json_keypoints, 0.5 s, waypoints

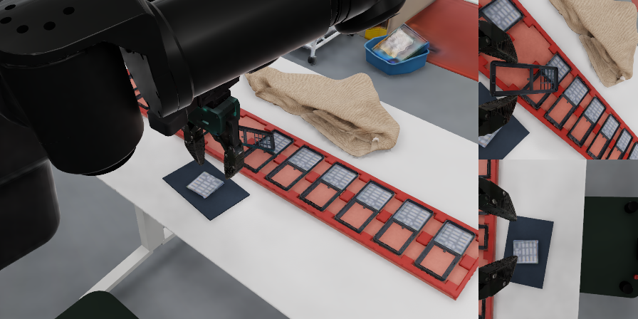R 346 -28 64, 0 0 -100, -6 100 0, 59. L 448 31 62, 33 -33 -88, -72 -70 -1, 54. Camera -182 -559 763, 55 49 -67, 67 -75 0
{"right": {"points": [345.4, -27.9, 183.5, 348.3, -67.3, 63.5, 343.6, 11.8, 63.6]}, "left": {"points": [408.2, 70.6, 168.3, 421.5, 5.2, 62.0, 474.4, 56.5, 62.6]}}

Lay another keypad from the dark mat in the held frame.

{"right": {"points": [345.8, -11.1, 165.3, 349.0, -50.6, 45.3, 343.5, 28.9, 45.4]}, "left": {"points": [427.1, 82.1, 168.9, 417.7, 15.0, 65.4, 473.2, 38.3, 62.8]}}
